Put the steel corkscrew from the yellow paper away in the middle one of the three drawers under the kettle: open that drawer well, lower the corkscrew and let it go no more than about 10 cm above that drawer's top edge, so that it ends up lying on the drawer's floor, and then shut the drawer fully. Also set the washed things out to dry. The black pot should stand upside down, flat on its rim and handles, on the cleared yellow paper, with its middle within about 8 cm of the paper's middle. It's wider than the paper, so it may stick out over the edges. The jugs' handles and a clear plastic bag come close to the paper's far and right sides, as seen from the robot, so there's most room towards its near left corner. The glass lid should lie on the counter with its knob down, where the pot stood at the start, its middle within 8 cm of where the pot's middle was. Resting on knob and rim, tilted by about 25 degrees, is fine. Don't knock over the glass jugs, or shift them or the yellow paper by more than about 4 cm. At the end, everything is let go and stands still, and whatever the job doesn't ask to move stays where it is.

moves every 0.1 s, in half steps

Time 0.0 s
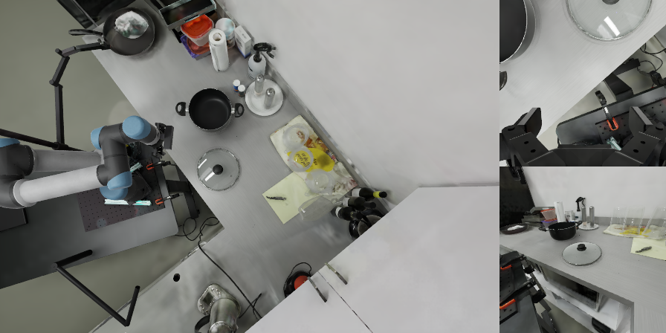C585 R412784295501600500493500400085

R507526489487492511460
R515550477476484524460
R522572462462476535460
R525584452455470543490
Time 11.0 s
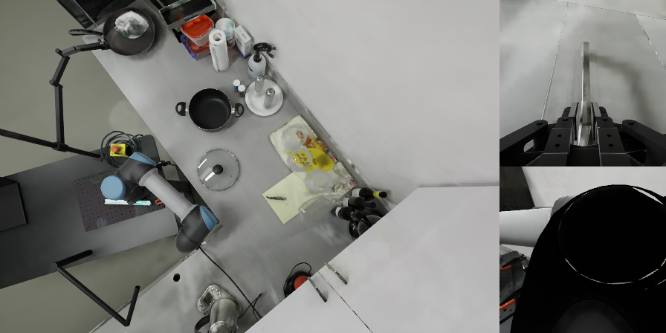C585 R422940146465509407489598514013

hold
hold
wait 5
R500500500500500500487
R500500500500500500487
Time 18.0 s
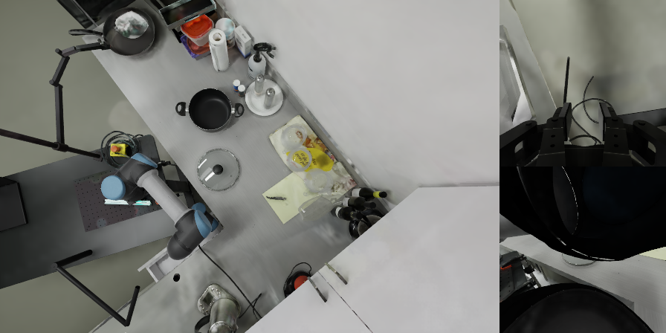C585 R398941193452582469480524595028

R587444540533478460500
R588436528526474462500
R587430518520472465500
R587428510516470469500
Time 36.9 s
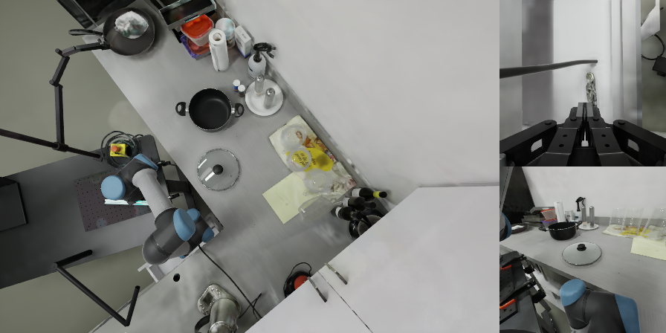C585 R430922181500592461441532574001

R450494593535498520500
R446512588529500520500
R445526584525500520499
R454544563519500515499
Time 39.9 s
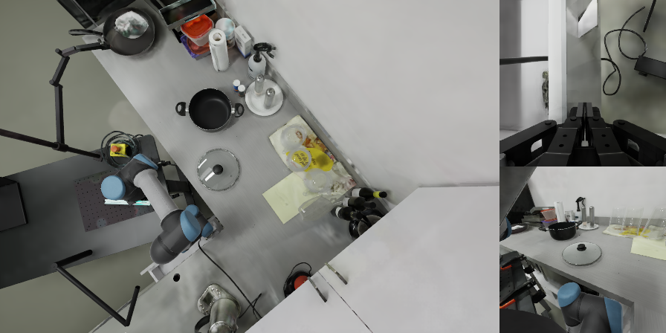C585 R426933187498593463440529575001

R547500425471502480499
R558498414464502474499
R566498405462500470499
R570496403462500468499
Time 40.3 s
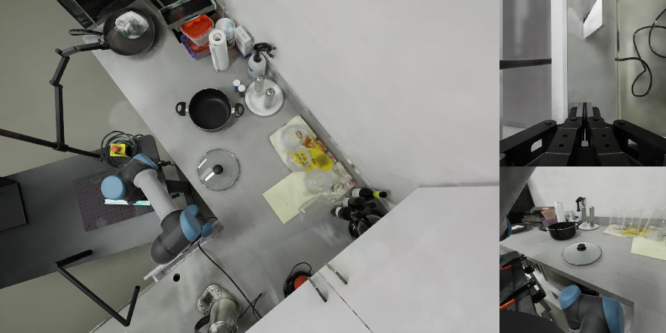C585 R432933178507587451444545570001

R568496405464500468499
R559498418468500472499
R549498429472500476499
R535500448481500483499
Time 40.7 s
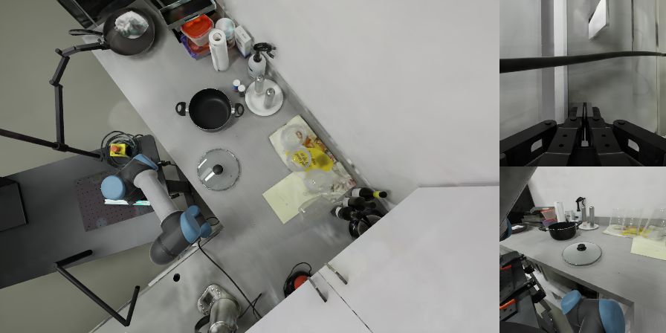C585 R440932168517578439451560563001

R522502466487500489499
R511502479494500494499
R503502488
R501504492
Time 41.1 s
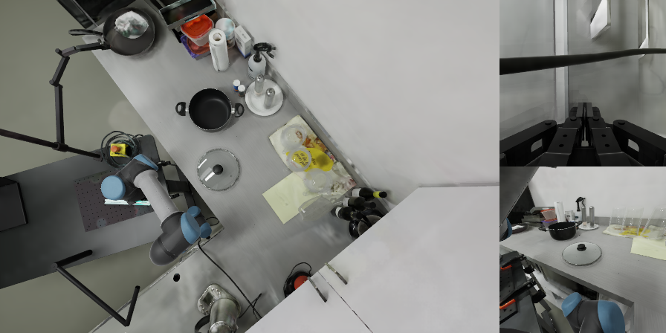C585 R442932166520575437453564560001

R500504494
R500504496
R498502496
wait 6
R500502498
R502502498
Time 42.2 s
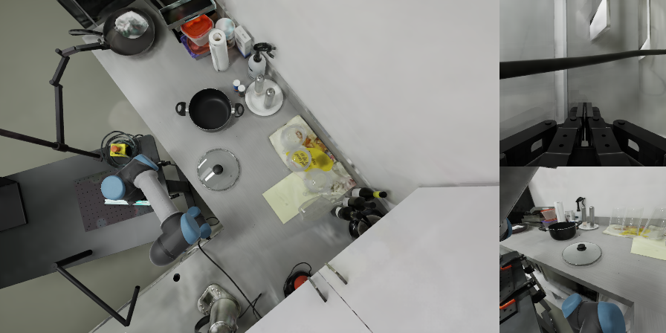C585 R442933165520574436453564560001

R504500496
R504500496498500500499
R506500494
R506500494
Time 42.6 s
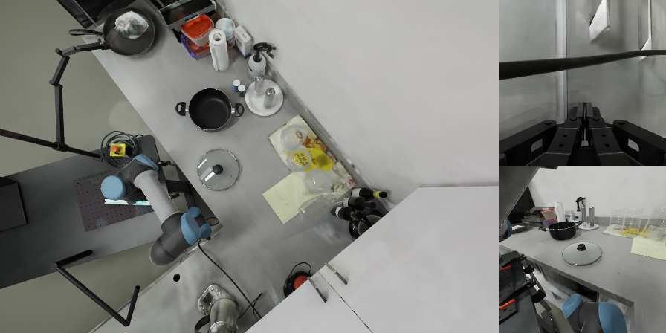C585 R442933164520574436453564560001

R506500494
R506500496498500498499
R506500496
R506500496
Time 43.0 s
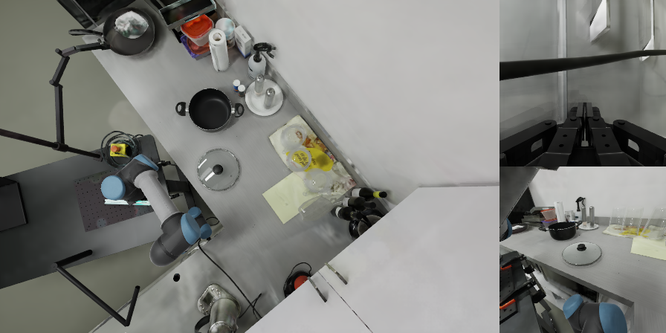C585 R443933163520574436453565560001

R506500494
R508500493498498498499
R508500493
R506500494
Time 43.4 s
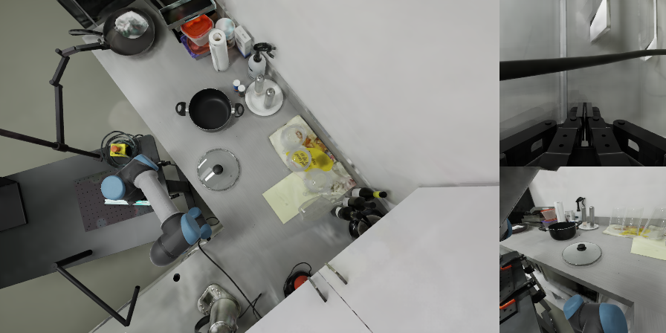C585 R443933163521573435453566559001

R506500496
R506500494
R506500494500500498499
R508500493
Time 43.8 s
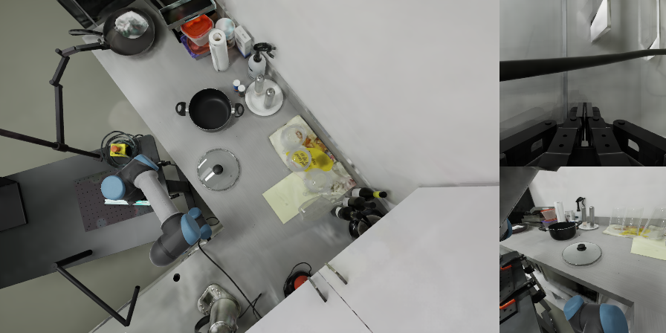C585 R444933162521573435453566559001

R508500493
R508500493498500498499
R506500496
R500500500500500500499
hold
R500498502
hold
R487490523506500506499
R477482544513500511499
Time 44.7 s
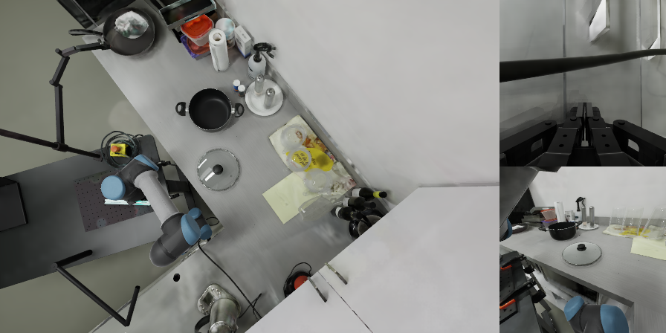C585 R443933162521573435453566559001

R472460558523498519499
R470438566534498522499
R476410558523506517499
R481390545511516507499
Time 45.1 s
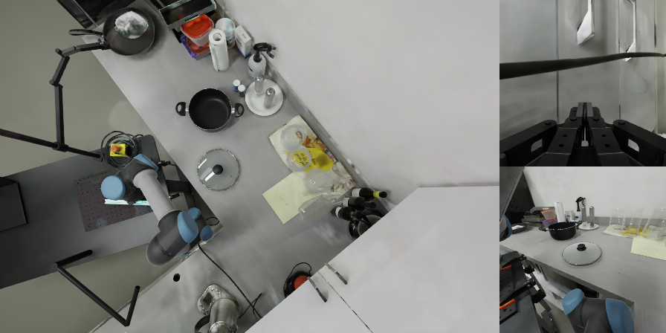C585 R440927169515581443449555566001

R486376531494526498499
R489372521479532489499
R493370516471534484499
R495370514467536480499
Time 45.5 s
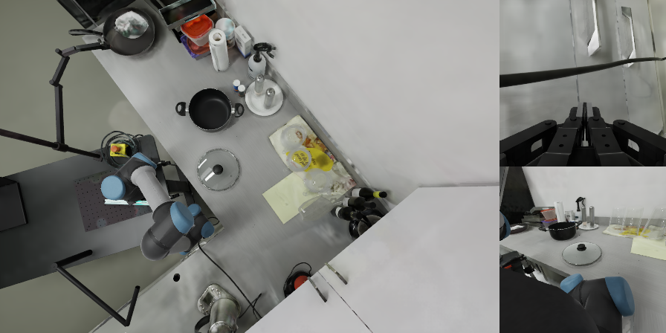C585 R438912171509577437458560568001

R497370516464536474499
R497370518464534472499
R499370520462534468499
R500370524462532464499
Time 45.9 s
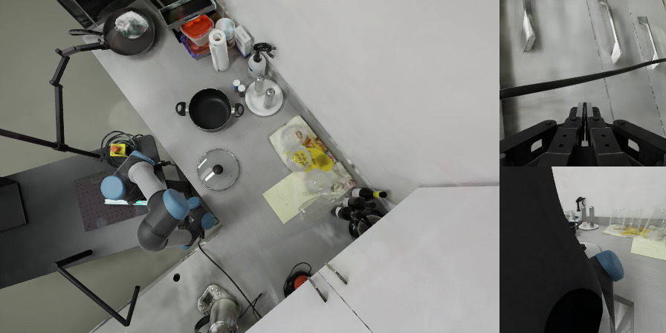C585 R438897173507566425475574562001

R504372530461530462499
R506372534459528459499
R509376542459526455499
R511378547459526453499
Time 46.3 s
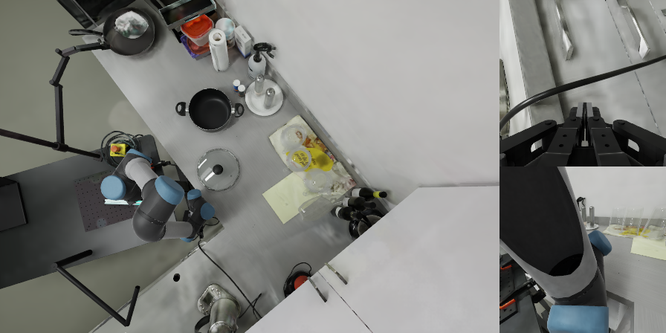C585 R438882176506551414496586551001

R514380555459524449499
R514380563458522445499
R515384571460520441499
R515386579460518439499
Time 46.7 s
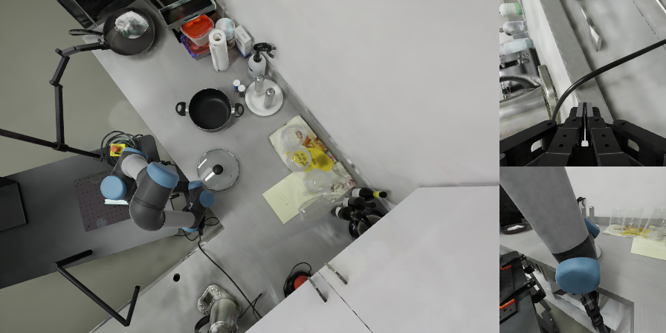C585 R440868183507533406520592534001

R514392585464514440499
R512398589466512440499
R506406594468510446499
R502412598470510448499
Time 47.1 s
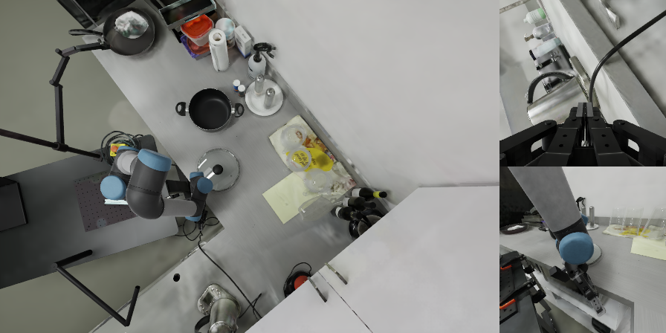C585 R442856193507517402543588518001

R497420604473508454499
R493426609475508460499
R490434615480508465499
R486438619482506471499
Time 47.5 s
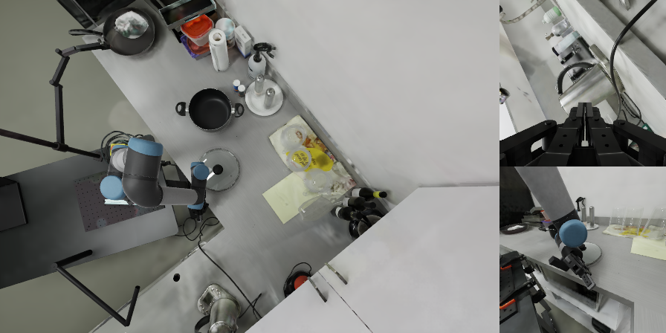C585 R441847205505505400559581507001

R484444621486506477499
R482450623491504483499
R486464593495504488499
R490476565497502492499
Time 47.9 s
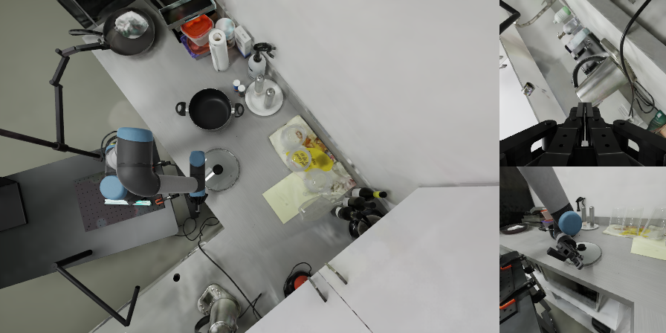C585 R440841218503500400565576502001

R495486538
R497492520
R499494512
R498496506
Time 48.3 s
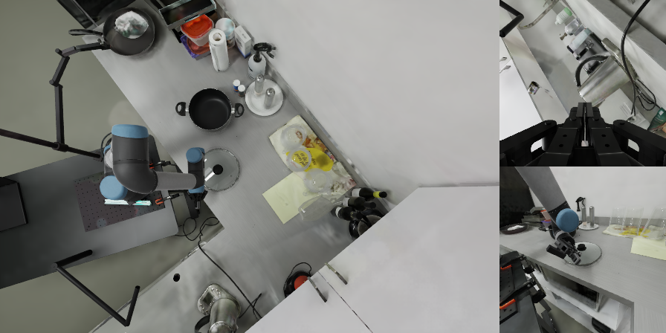C585 R439840222503500400566575501001

R498496504
hold
hold
hold
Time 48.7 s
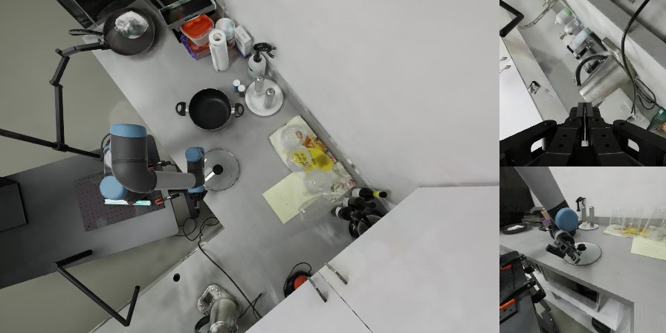C585 R439839222503500400566575502001

hold
hold
R496496528
R492490559502500500499
R486486595506500500499
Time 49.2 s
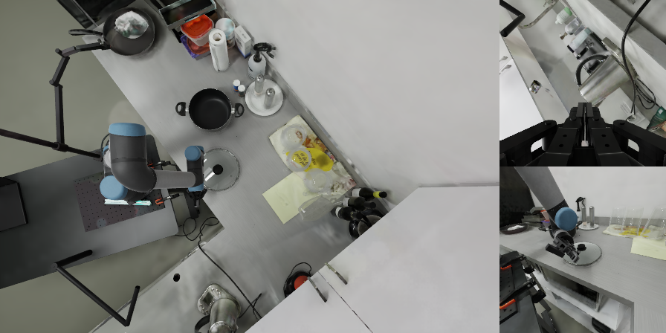C585 R438839225503500400566575502001

R484482621510500501499
R481484636514498503499
R479486640518494505499
R479490638522492507499
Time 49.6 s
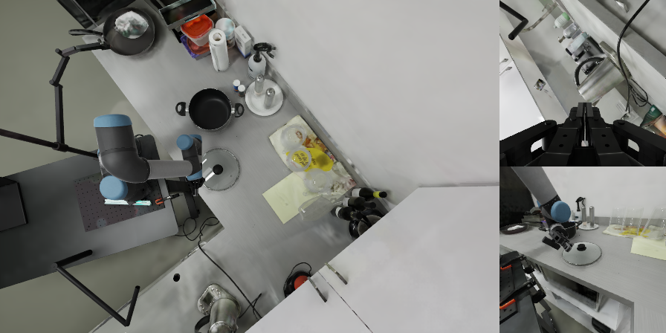C585 R436837240504505400565576506001

R481494636525490508499
R479498640527486512499
R480500646529482516499
R475502662536474522540
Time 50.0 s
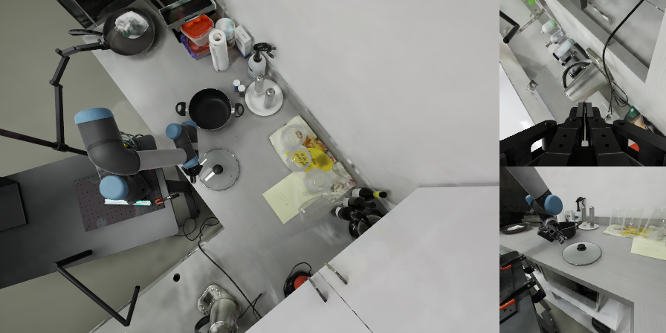C585 R434836257509515402561577517001

R472504678540468525540
R465506699544458531540
R460506713548450535540
R456504715547442539540
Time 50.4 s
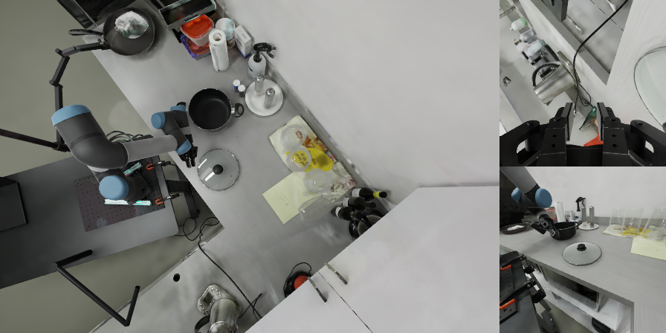C585 R430837279520534408547579539032

R452504714545438539534
R449500706541434539519
R447498700537430540517
R446496690531428538513
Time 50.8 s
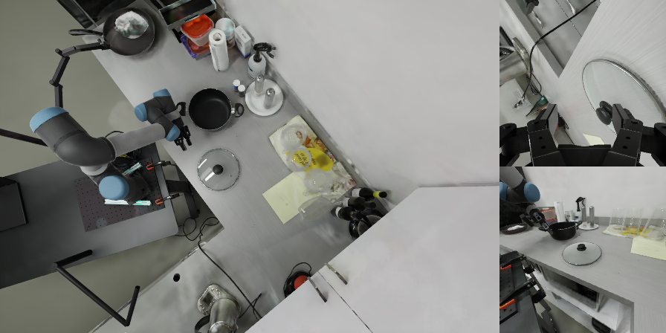C585 R424837304535553423520576562056

R446494680526428534500
R443492674520424533500
R441490670518422531500
R439488664512418529500
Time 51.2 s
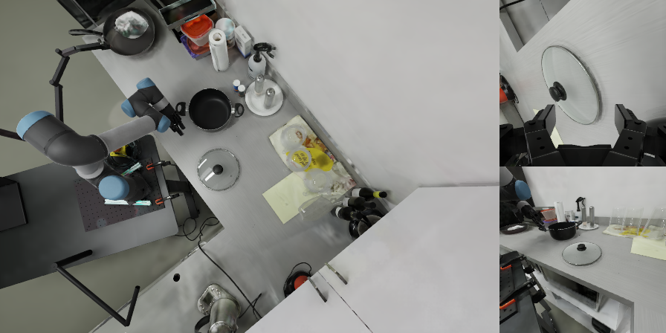C585 R417837325548566442489570570058

R436488659506416528500
R436490649500414524500
R437490638493414522500
R438494626485412519500
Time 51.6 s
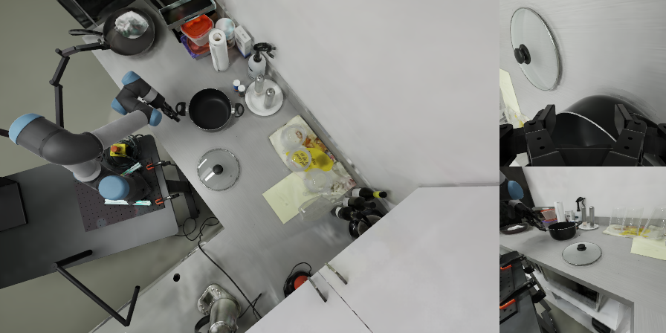C585 R409835342557572461457567561058

R440496618479412515500
R441500608471410510500
R444502600464410506500
R459502575472432504500
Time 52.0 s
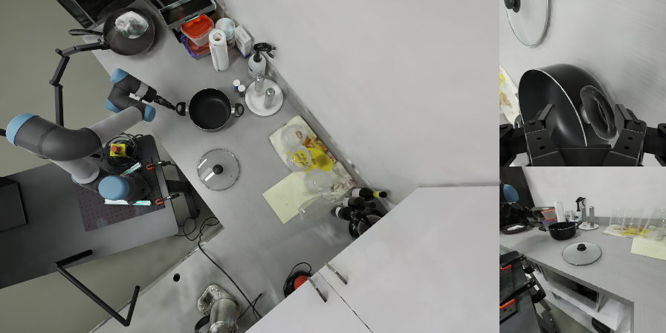C585 R402835355565572476436569534058

R471502550480454501500
R484500529488474501500
R493500516494486500500
R497500510496494500500
